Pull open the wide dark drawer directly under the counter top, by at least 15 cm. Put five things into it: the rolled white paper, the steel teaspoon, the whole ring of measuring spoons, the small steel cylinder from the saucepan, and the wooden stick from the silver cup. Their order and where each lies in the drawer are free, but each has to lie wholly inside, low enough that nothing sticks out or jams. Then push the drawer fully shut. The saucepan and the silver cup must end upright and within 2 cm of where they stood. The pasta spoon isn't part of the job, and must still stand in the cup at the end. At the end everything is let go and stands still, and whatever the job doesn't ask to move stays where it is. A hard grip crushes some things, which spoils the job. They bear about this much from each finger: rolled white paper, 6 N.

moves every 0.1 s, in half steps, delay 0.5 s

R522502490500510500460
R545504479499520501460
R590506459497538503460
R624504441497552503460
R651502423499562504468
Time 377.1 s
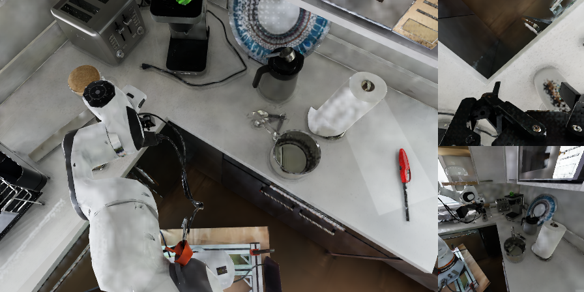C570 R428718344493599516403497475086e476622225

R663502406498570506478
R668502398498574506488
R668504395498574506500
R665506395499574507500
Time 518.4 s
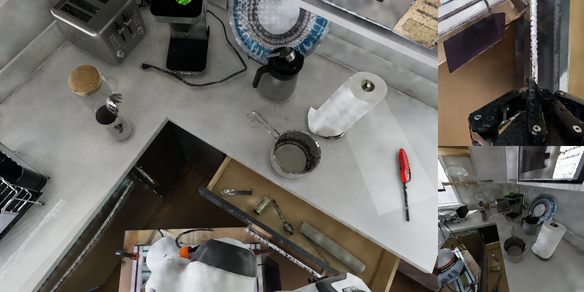C570 R581768222496593538552470580000e504626233

R522508484
R523500489
R524498491
R524500491
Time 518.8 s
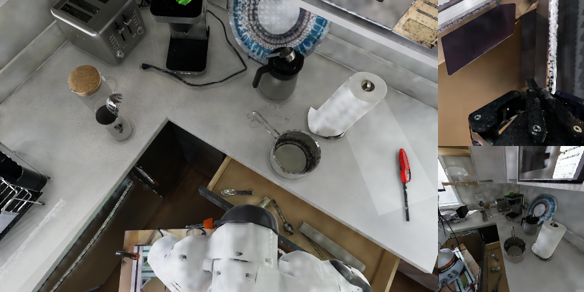C570 R580777221494594533551474582000e513630244

R518500492
R511502494
R504504496
hold
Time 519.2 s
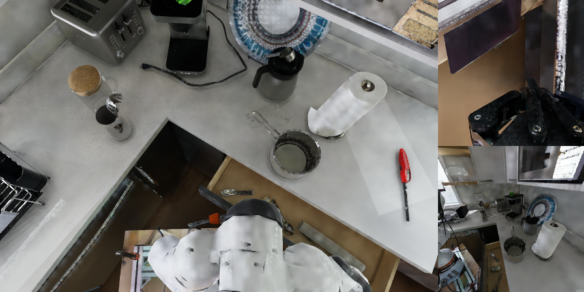C570 R581778220494594533551475582000e516632246

hold
hold
hold
hold
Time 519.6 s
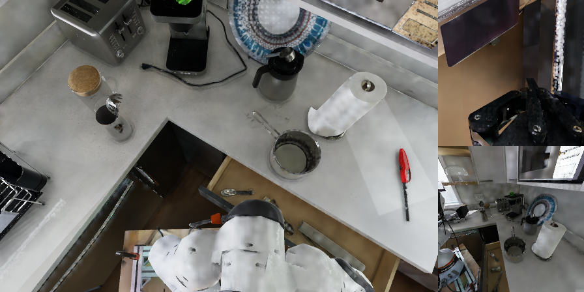C570 R583778219496594533550474582000e516632246

hold
R506498511503500500500
R511498521504500498500
R516498527505500497500
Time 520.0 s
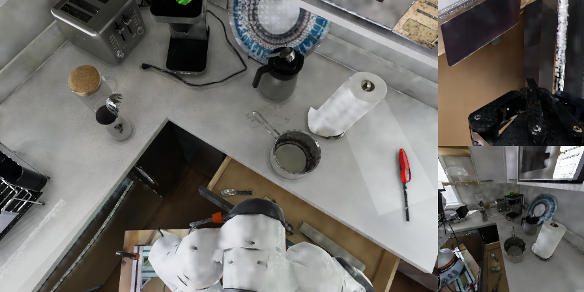C570 R583778219496595532550474582000e517633246

R516500530508500497500
R518500532508500497500
R518500532508498497500
R527498548511498496500
R540498570517498493500
R556494597522498490500
R567492615526498488500
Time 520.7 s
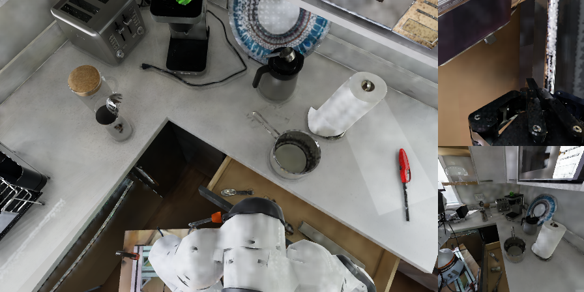C570 R586778223498594535550471581000e517633247

R573490626526498488500
R575488630528498487500
R573488629528496487500
R571486625529496488500
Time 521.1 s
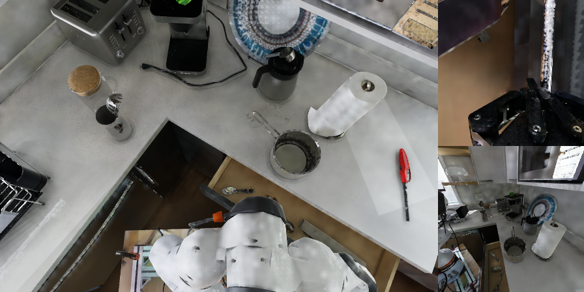C570 R590779230502592540549464580000e519634248

R568486619529496488500
R565486614528496490500
R554486596524496491500
R546486581519496493500
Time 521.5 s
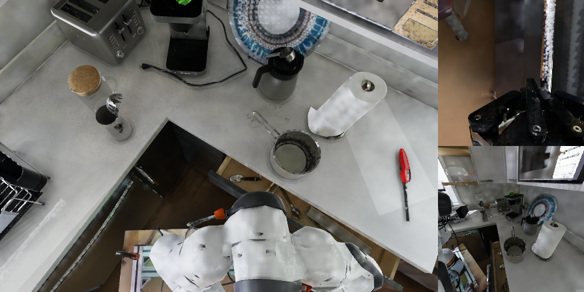C570 R599779244508587548547454576000e521637251

R535486563515496495500
R527486551511498496500
R522486541508498499500
R521486540508498499500
